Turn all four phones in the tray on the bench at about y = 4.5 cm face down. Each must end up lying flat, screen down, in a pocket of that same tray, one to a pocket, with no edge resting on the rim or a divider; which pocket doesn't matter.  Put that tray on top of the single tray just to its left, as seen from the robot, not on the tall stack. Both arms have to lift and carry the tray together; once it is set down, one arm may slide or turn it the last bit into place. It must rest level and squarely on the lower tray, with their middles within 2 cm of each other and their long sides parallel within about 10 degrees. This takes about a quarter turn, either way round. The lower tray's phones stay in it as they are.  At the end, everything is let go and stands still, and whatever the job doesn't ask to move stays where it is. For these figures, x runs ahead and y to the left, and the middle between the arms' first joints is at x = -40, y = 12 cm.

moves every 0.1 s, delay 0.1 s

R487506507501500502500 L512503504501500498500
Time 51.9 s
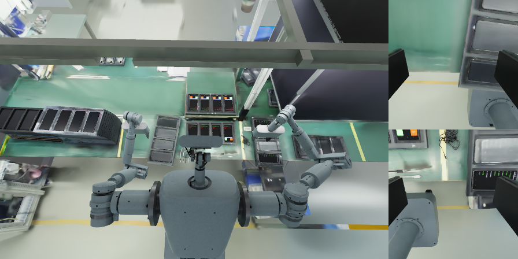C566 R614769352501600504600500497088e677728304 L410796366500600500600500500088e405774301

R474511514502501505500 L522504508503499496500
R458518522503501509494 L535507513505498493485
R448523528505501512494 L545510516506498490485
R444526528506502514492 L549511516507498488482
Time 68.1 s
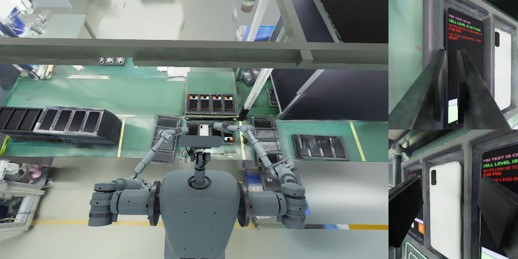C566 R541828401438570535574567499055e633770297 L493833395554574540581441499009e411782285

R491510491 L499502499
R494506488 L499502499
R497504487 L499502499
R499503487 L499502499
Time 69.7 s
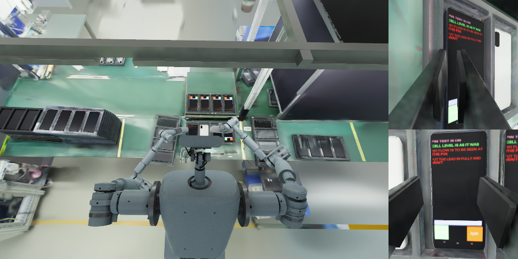C566 R554830395499594534600502499055e624762313 L493833395554574540581441499009e411782285

R499513500500499486500 L499502499
R496512500 L499502499
R495508500 L499502499
R491503500 L499502499
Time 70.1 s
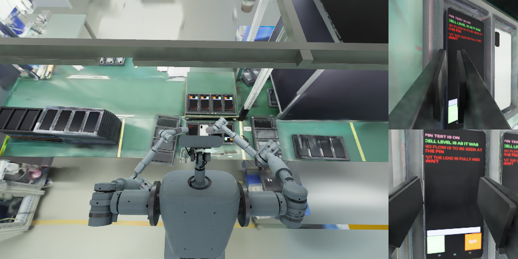C566 R553835395516593534599484499055e612760317 L493833395554574540581441499009e411782285

R494504500 L499502499
R499507500 L499502499
R500505500 L499502499
L499502499
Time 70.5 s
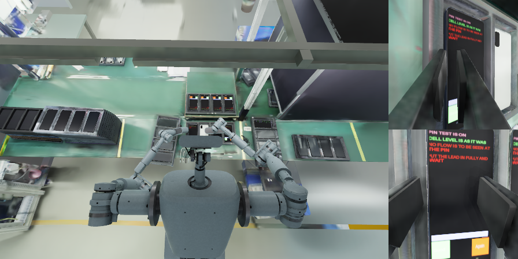C566 R552837395515593534599484499055e611760317 L493833395554574540581441499009e411782285

L499502498
L499502499
L499503499
L499502499
L499502499
L499502499
R505501499 L499502499
R509502500 L499502499
R509503501 L499502499
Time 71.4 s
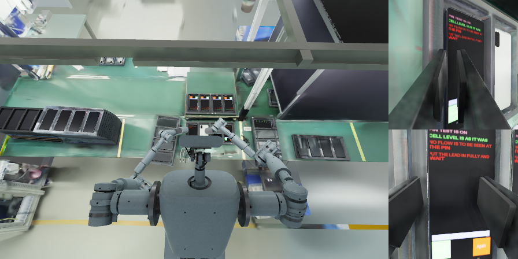C566 R552837395515593534599484499055e611761317 L493833395554574540581441499009e411782285

R510504501 L499502499
R506502500 L499502499
R503501500 L499502499
R502501501 L499502499
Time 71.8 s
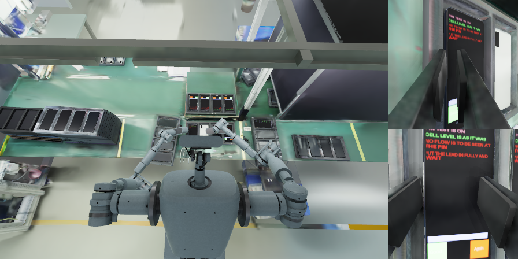C566 R553838395513593534599486500055e613761316 L493833395554574540581441499009e411782285

R502501501 L499503499
R502500501 L499502499
R502500501 L499502499
R502501500 L499503498
R503501500 L499502498
R503500501 L499502499
R502500501 L499502499
R503498501 L499502499
R505494503 L499503499
R504493502 L499502499
R503494501 L499502499
R503493501 L498502499
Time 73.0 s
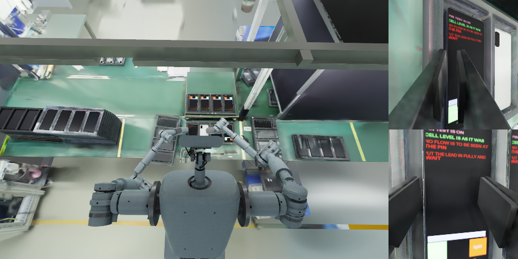C566 R553836395513593534599486500056e614760317 L493833395554574540581441499009e411782285

R503492500 L499502499
R504491499 L499502499
R505491499 L499502499
R506490499 L499502499
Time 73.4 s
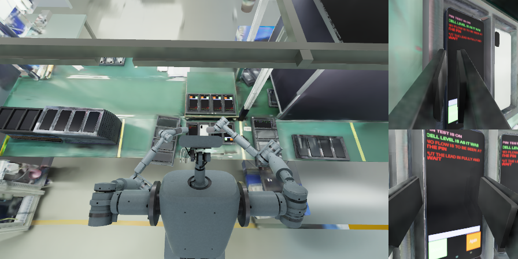C566 R553832395513593534599486500056e615760317 L493833395554574540581441499009e411782285

R506490500 L499502499
R508490500 L499502499
R509490500 L499502499
R510490500 L499503499
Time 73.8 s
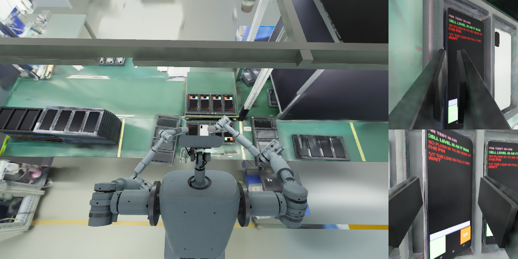C566 R556828395513593534599486500056e617759318 L493833395554574540581441499009e411782285

R511490500 L498503499
R509491501500500500493 L499502499
R506492501500500500493 L499502499
R506494501500500500490 L499502499
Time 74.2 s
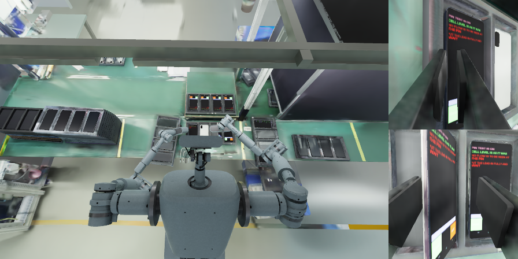C566 R561825394515593534599484500052e621758318 L493833395554574540581441499009e411782285

R506495500500500500491 L499502499
R502499500500500500480 L499502499
R497502501500500500482 L499502499
R496504501500500500478 L499502499
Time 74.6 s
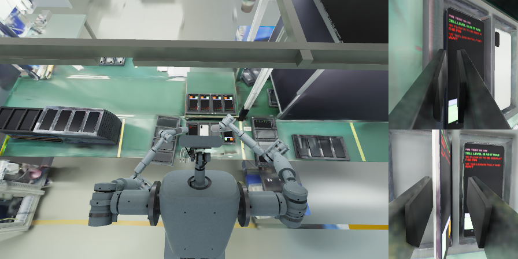C566 R563824394515593533599484499031e622757318 L493833395554574540581441499009e411782285

R496504500500500500483 L499502499
R498503500500500500482 L499502499
R500502500500500500486 L499503498
R501501500500500500492 L499502499
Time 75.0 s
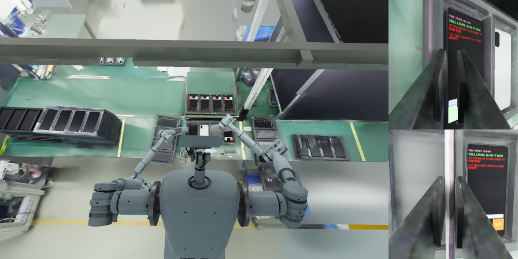C566 R561825395515593534599485499008e621758318 L493833395554574540581441499009e411782285

R500500500500500500492 L499502499
R500500500500500500492 L499502499
L499502499
L499502499
L499502499
L499502499
L499502499
R499498500500500503492 L499502499
R498496500500500506492 L499502499
R492497500500500510492 L498503499
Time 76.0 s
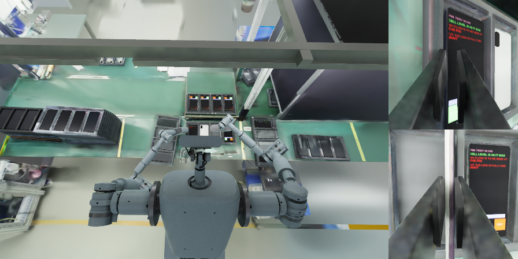C566 R561825394512593534599487500008e622758318 L493833395554574540581441499009e411782285

R486498500501500512492 L499502499
R480499500500501514492 L499502499
R477500500500501516492 L499502499
R480501500500500515492 L499502499
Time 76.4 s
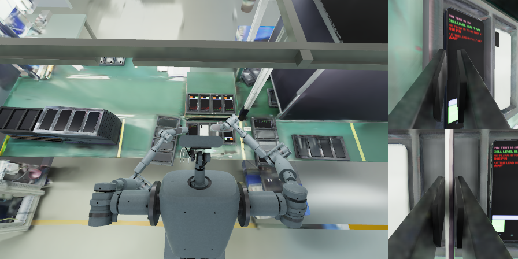C566 R553824394494594534600507499008e626760314 L493833395554574540581441499009e411782285

R484503499500500514492 L499502499
R490503500500500511505 L499502499
R495504499500500508500 L499502499
R499502499500500504514 L499502499
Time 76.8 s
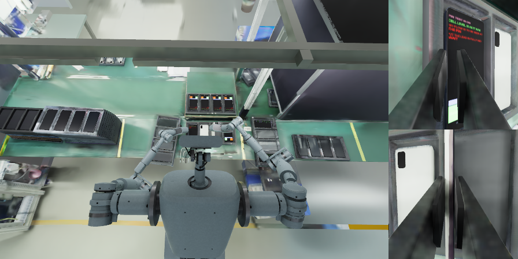C566 R547825394476591534597525499009e630763309 L493833395554574540581441499009e411782285

R503500500500501500514 L499502499
R504502500500500498525 L499502499
R506506500500500496520 L499502498
R507510500500500494519 L498503499
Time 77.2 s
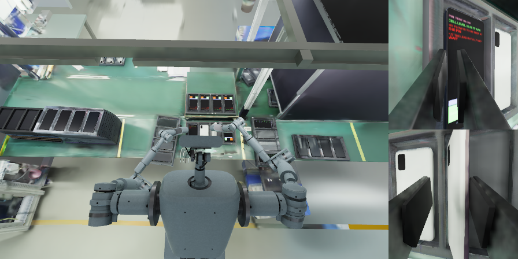C566 R548826395477591535597525499039e631764308 L493833395554574540581441499009e411782285

R507513500500500494513 L498503499
R509517500500500493500 L499502499
R511521500499500493500 L499502499
R510514500499500496500 L499502499
